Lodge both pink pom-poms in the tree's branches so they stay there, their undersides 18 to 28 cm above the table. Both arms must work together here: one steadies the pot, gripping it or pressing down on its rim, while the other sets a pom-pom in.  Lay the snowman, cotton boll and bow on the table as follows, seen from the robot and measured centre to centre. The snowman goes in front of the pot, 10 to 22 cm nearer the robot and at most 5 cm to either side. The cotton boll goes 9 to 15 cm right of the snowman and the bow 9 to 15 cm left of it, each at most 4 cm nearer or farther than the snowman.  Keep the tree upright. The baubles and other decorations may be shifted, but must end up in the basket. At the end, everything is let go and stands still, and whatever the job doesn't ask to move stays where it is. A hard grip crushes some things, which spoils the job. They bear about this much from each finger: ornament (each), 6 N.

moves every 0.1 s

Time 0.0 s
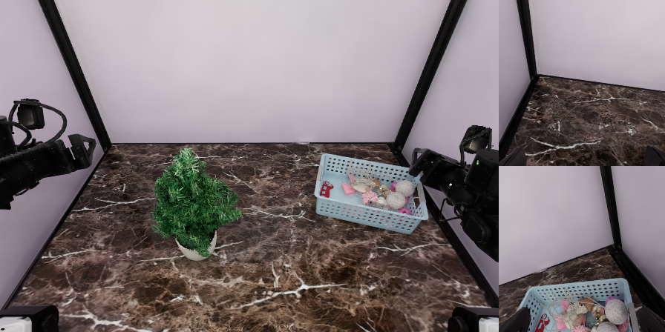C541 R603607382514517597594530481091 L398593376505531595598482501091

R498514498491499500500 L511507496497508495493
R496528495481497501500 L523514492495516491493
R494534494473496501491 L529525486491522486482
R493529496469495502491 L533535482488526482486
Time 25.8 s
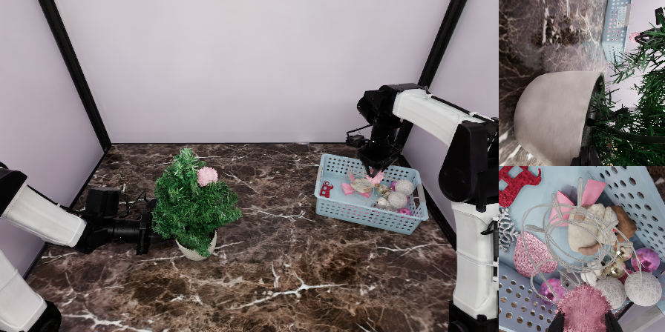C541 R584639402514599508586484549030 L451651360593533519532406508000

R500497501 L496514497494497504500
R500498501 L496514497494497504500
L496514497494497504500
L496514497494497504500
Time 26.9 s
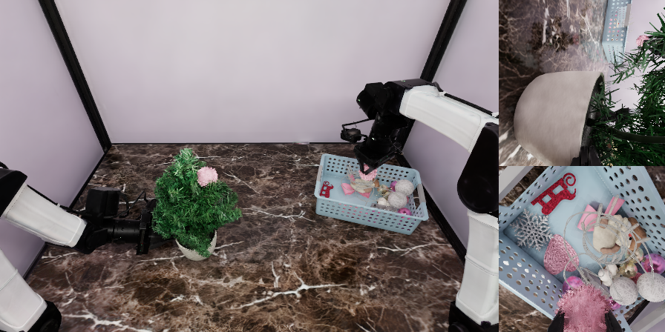C541 R573630396503598520584487553030 L451651360593533519532406508000

R435470470514491521500 L496514497494497504500
R435474473514491521500 L496514497494497504500
R435478474513492521500 L496514497494497504500
R434478476513492521500 L496514497494497504500
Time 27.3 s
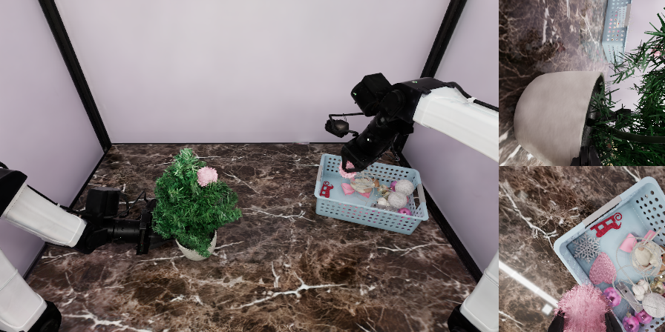C541 R554618385481592534579493561030 L451651360593533519532406508000

R432477477514492521500 L496514497494497504500
R432478477513492521500 L496514497494497504500
R431477478513492521500 L496514497494497504500
R430477480513493521500 L496514497494497504500
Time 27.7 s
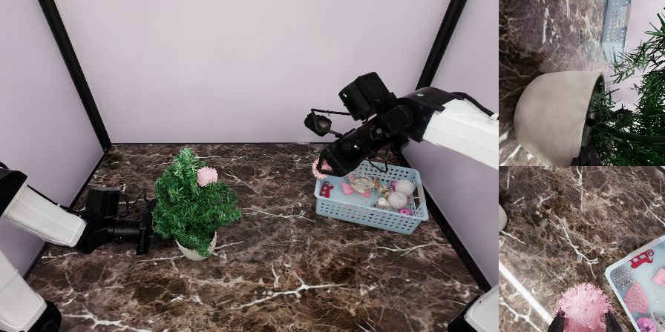C541 R534608375460581543572498569030 L451651360593533519532406508000

R429477481513493520500 L496514497494497504500
R428478481513493520500 L496514497494497504500
R428477483514494520500 L496514497494497504500
R428477484514495520500 L496514497494497504500
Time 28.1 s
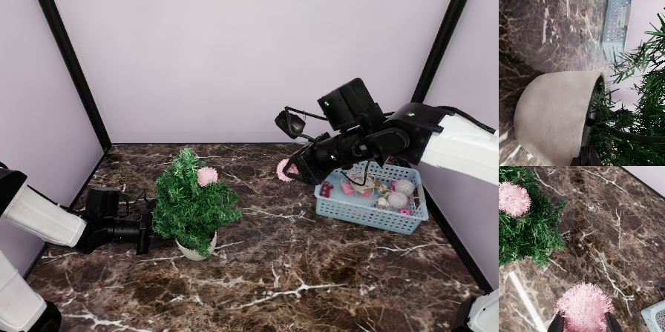C541 R515602365443569545563502577030 L451651360593533519532406508000

R428476485515495520500 L496514497494497504500
R428476486515495520500 L496514497494497504500
R426481487514496519500 L496514497494497504500
R426491487512496517500 L496514497494497504500
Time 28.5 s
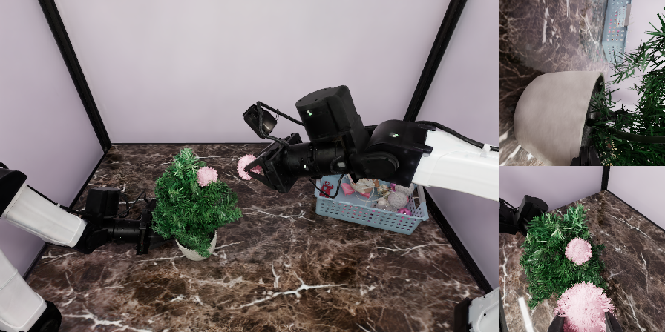C541 R492591355425548545553502585030 L451651360593533519532406508000

R426497486511495515500 L496514497494497504500
R439498490509497512500 L496514497494497504500
R451495495508498511500 L496514497494497504500
R469492503506501509500 L496514498494497504500
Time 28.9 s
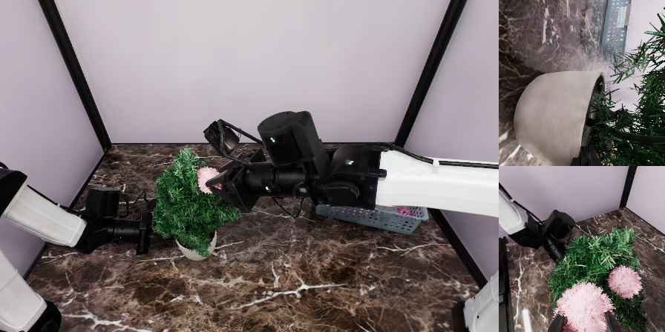C541 R476592348418540542546501589030 L451651360593533519532406508000

R480491508505503507500 L496514497494497504500
R487495510504503505500 L496514497494497504500
R489500510503503504500 L496514497494497504500
R489504508502502503500 L496514497494497504500
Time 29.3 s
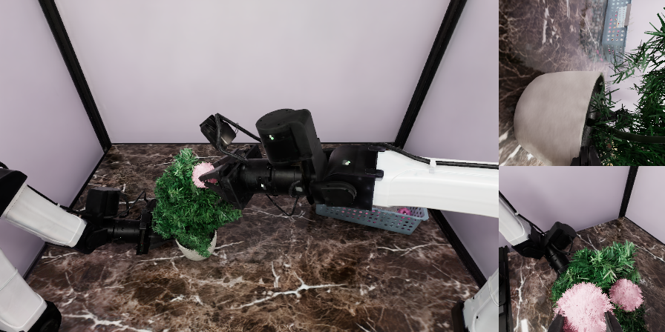C541 R474589348417535543546501589030 L451651360593533519532406508000

R490505508502502502500 L496514497494497504500
R491507507 L496514497494497504500
R494505505 L496514497494497504500
R498500503 L496514497494497504500
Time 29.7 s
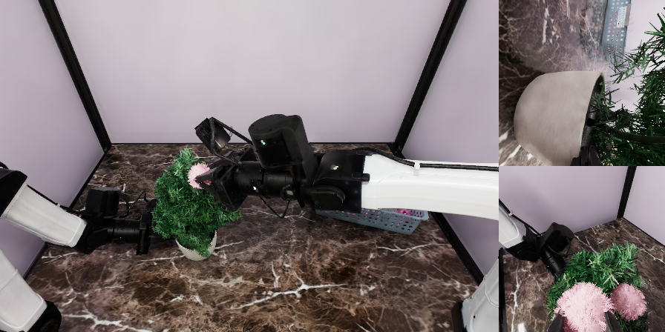C541 R472591350417534545548500588030 L451651360593533519532406508000

R500497501 L496514497494497504500
R501497500 L496514497494497504500
L496514497494497504500
L496514497494497504500
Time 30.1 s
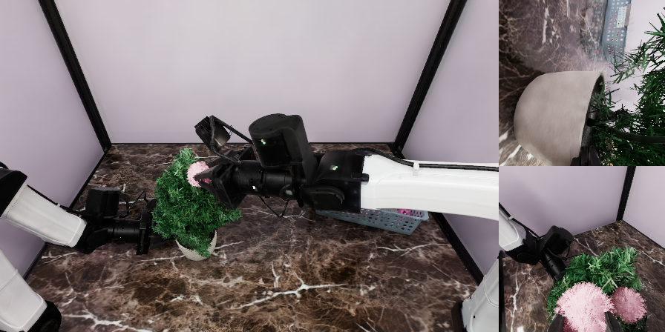C541 R471591350417533545548500588030 L451651360593533519532406508000

L496514497494497504500
L496514497494497504500
L496514497494497504500
L496514497494497504500
L496514497494497504500
L496514497494497504500
L496514497494497504500
R491500504 L496514497494497504500
R481500510500501499500 L496514497494497504500
R469500516 L496514497494497504500
R464507519 L496514497494497504500
R469515517498502496500 L496514497494497504500
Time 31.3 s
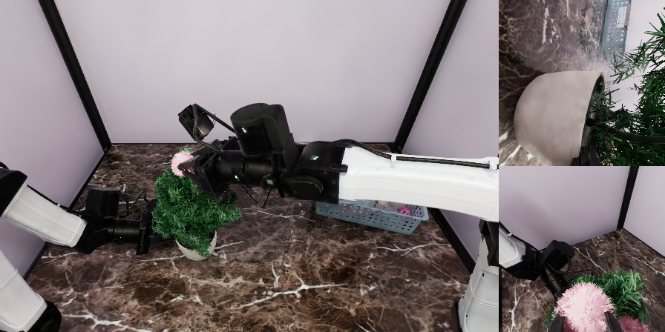C541 R463587354416530546548500588030 L451651360593533519532406508000

R478522514498502496500 L496514497494497504500
R484522511499502497500 L496514497494497504500
R491518509499502498500 L496514497494497504500
R493517507 L496514497494497504500
